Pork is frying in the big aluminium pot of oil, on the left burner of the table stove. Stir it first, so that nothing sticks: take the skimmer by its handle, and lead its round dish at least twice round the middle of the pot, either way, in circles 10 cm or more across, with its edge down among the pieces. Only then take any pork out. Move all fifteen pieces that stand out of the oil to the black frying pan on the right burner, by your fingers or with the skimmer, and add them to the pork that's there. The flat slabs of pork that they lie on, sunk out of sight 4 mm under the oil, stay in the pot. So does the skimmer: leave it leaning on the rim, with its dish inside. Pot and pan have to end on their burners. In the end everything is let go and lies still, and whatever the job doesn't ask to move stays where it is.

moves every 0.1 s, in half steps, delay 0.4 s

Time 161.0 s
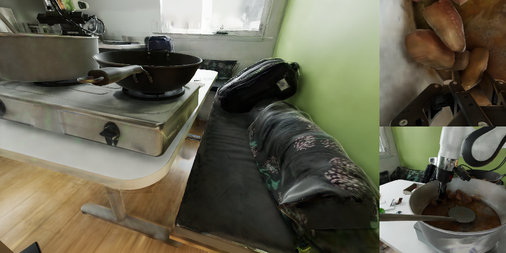C529 R376529447502597523404508474033e380413325

R505408479
R520366468498498500490
R551342461
R551374463498498493490
R564382460498498493490
R571398462495496495490
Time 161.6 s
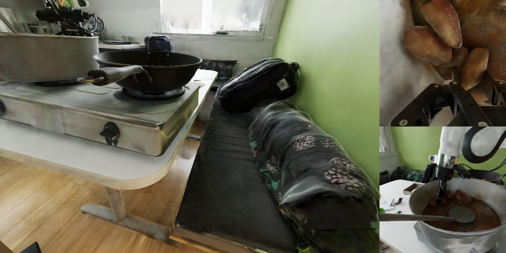C529 R375523447499597523404505473033e379410323

R584398463497496497490
R593400466497496497490
R596406464497496495490
R592422463497496495490
R588436462
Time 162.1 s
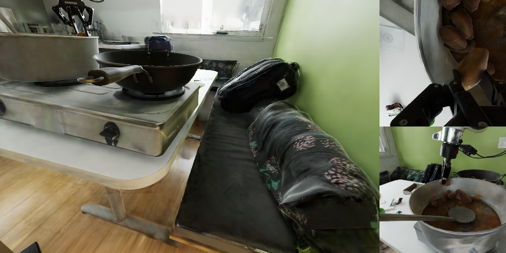C529 R387502442499598521405506471033e378404313

R562454468
R564466467497500497490
R569470464497498497490
R581476458
R590480455
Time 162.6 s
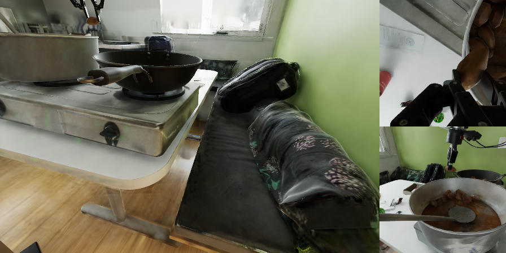C529 R403490438499598520406506468033e379402308

R593488451497498497490
R589496450
R587500450
R584506451499498498490
R584512451
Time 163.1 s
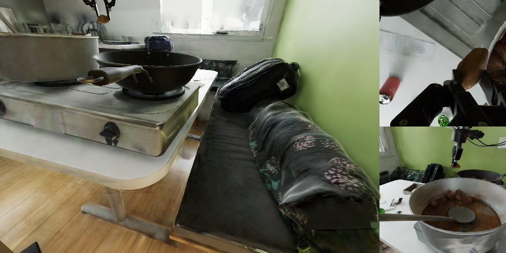C529 R417490433499598519406505466033e381401307

R584516453497498497490
R584516453
R584516455497498497490
R583518457
R584518461499498498490
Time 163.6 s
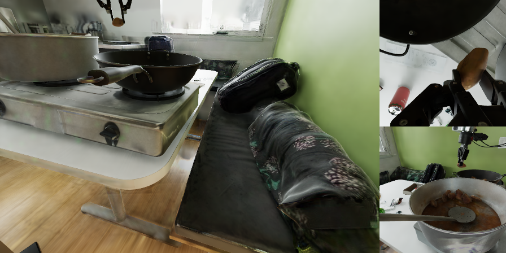C529 R433493425499599517407505463033e385402306

R581528467
R579536472500498498490
R570548485
R564558493501498496490
R549568502
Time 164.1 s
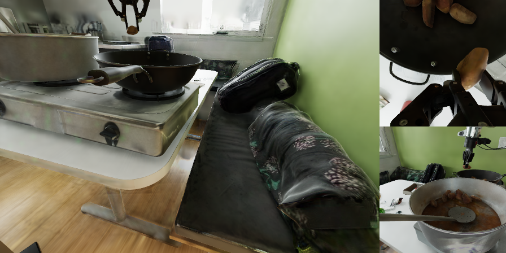C529 R447499417498599514408504461032e390404306

R541574508501498494490
R532572512500498494490
R528564513500498492490
R526552513501498490490
R524526510501498490490
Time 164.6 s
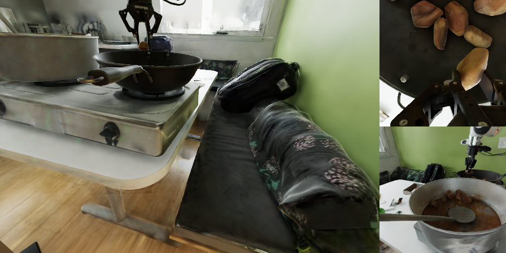C529 R455513414496599514409502459032e396408308

R523518508499500489490
R525512508499500487490
R525512508499500487490
R525512506501500488490
R525512506501502488490
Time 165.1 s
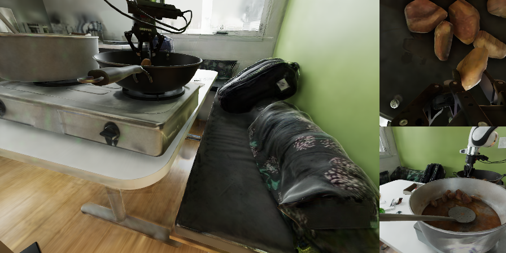C529 R455525415494599513409500458032e401412312

R526510504499502489490
R524510504499502489490
R524506504499502487490
R524500504499502487517
R524496504499502487517
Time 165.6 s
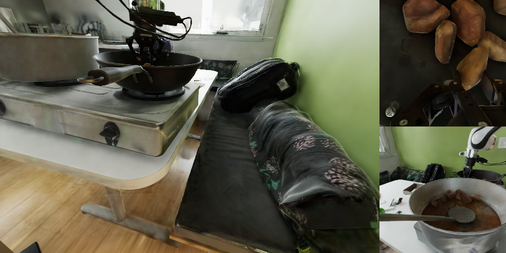C529 R455529416494599514409500458032e402414313

R522494501499502489517
R524492502501502490510
R524490502501502490500
R520492501500504492500
R510492501500504494500
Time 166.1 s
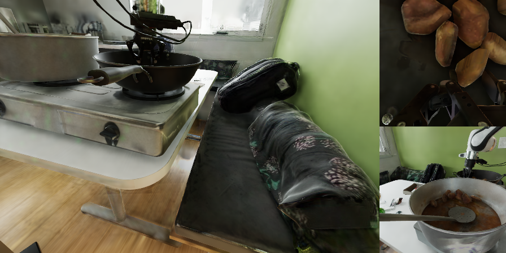C529 R455531416494599513410500457049e403415314

R504494501
R500496500
R499496498
R499496496
R500496494
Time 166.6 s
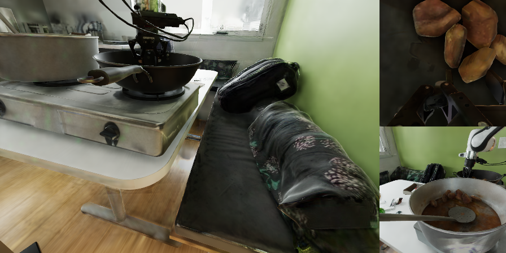C529 R459530417499599514409505458050e402415314

R499498496
R497498495
R497500495
R497500495
R497500495
R497500495
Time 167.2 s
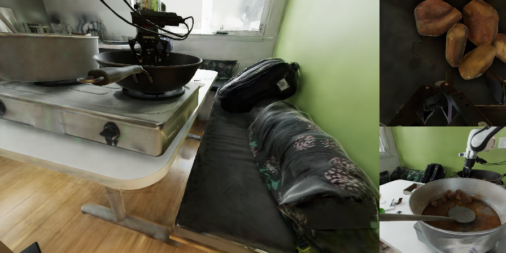C529 R459529417499599514409505459050e402414314

R497502495
R497500495
hold
hold
hold
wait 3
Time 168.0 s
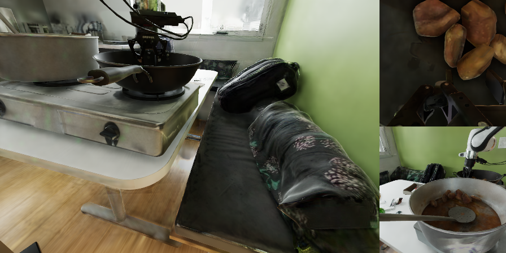C529 R458529416499599513409505459050e402414314

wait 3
R499472498
R500444494
R497398489500504500500
R490364483501508502500
R465348491503518503500
R442346502505526503500
R418378514505528505500
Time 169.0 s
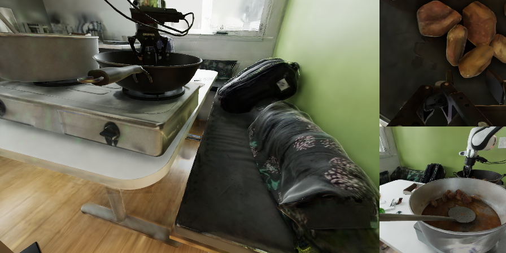C529 R460524416501599514409507459050e399412312

R402412521505528505500
R397448526505524505505
R398470528505524505505
R403478531505522505505
R409480535507524506500
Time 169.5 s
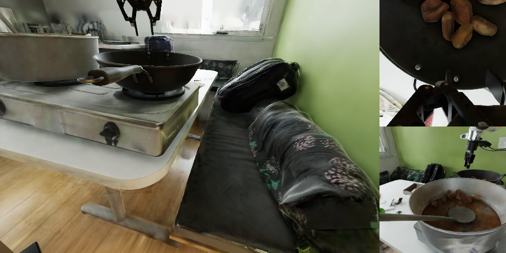C529 R453497417505598518404510472050e390403305

R412476538509522504500
R414474538510522502500
R414474540510522502500
R414474540508522500500
R416478539508522500500
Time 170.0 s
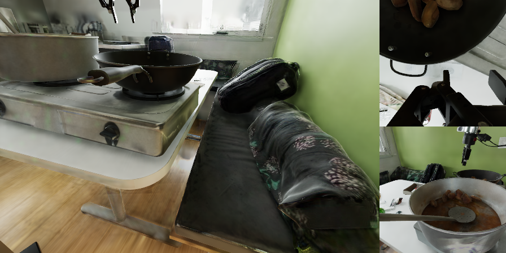C529 R435492423505598519401508486056e381400303

R418484539508522500500
R420492538508522500500
R420498538509522498500
R421508536509520498505
R419514535508520500505
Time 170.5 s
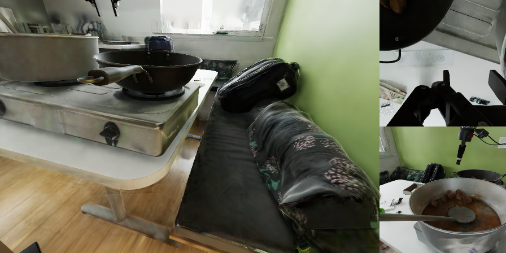C529 R418487430507597523400507501056e376398302

R421522534508520500505
R423528534508520500500
R425538535508520500500
R427546537508520502500
R429554538508520502500
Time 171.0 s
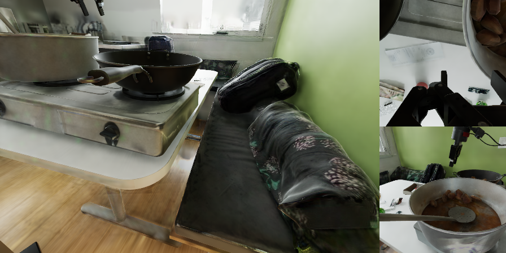C529 R402488435510596526401506514062e373398303

R431560538510520502500
R433562539510520502500
R433564539509520504500
R433564539509520504505
R434562539509520504505
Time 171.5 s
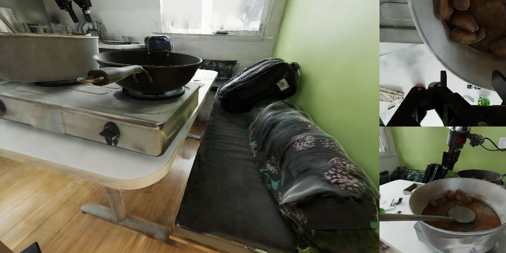C529 R388496439513595529404505527063e371399306

R457546532508514502500
R461542531508512502500
R466538530508512502500
R466538530508512502500
R472530528506508501500
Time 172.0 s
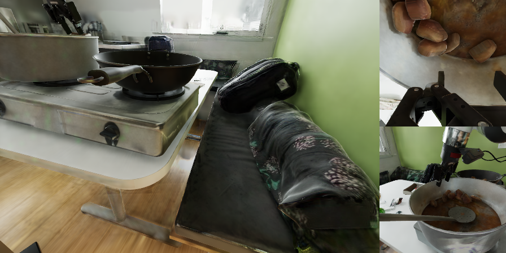C529 R374506443515594532408502539068e371402311

R482532529
R491530529
R497530530
R496528532
R496526532
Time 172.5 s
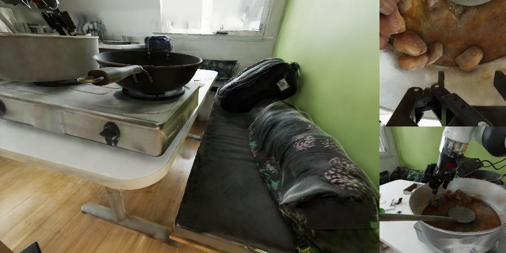C529 R369512445516593534410500544068e371404315

R494524533
R493524535
R494522533
R496516532
R497512530
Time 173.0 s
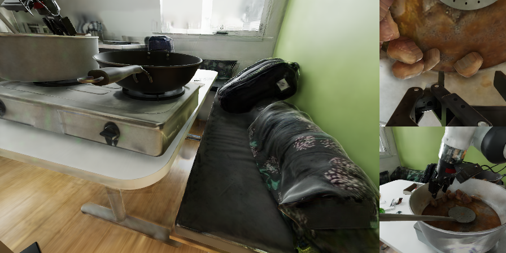C529 R368516445516593534410500545068e371405317

R499508529
R499506527
R498506526
R499508522
R498506516
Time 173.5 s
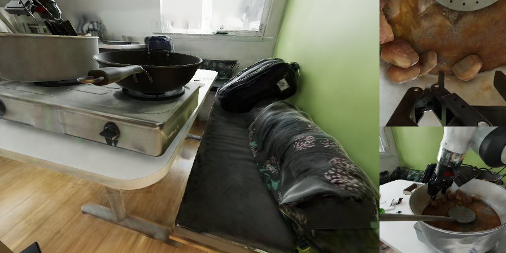C529 R368518446516593534410499545068e371406319

R499504510
R501500504
hold
R501496496
R499498496
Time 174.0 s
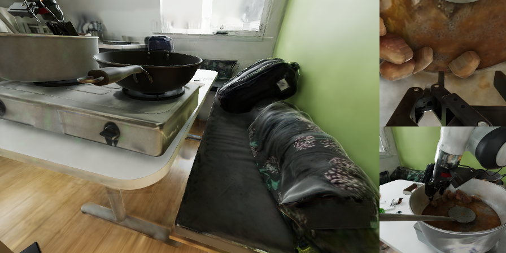C529 R367519450516592535410499545068e371408321

R500498494
R500498494
R501498494
R501498494
R501498494
R501498494
R501498494
R501498494
R501498494
R501498494
R501500494
R501500496
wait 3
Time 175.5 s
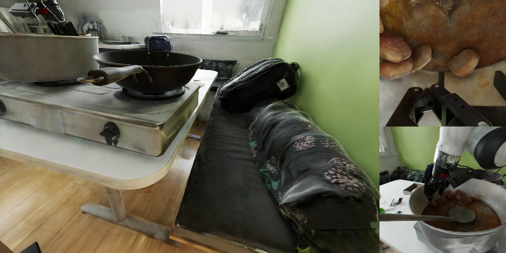C529 R367519450517592535410499545068e371408322

hold
R502510507
R503520511
R505536520
R506550526
R501548529
R498548534
R497540536
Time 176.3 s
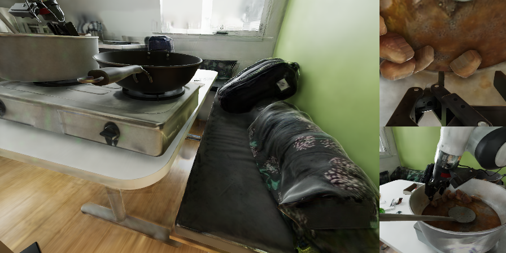C529 R369520449517592534411500545068e371408322

R497536538
R497532538
R498526534
R496524534
R496524532
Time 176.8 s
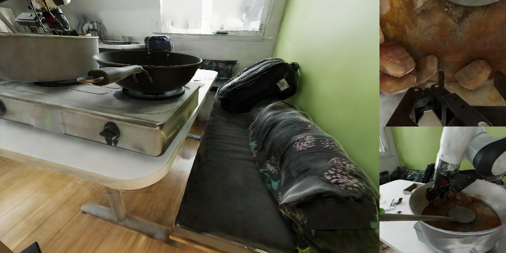C529 R370527450517593534411500545068e372411325

R496516532502500500460
R495508530501500502460
R495504528501500502460
R496506526502500500460
R495508521500500502460
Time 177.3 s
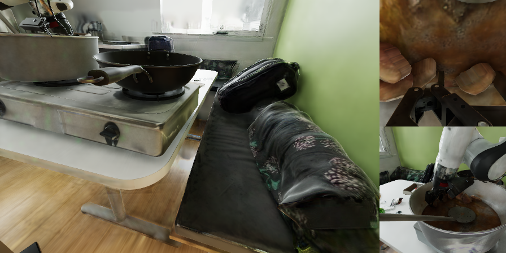C529 R370530451517593534411500545065e373413328

R495510519500500502465
R495510519500500502471
R495510519500500502471
R496510517500500502472
R496510517
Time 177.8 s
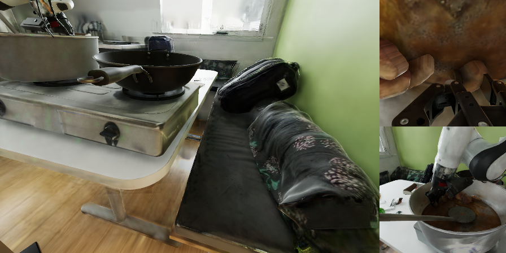C529 R370529453517592534411500545029e373413328

R494510515
R494510515
R494510515
R491484504
R485456494
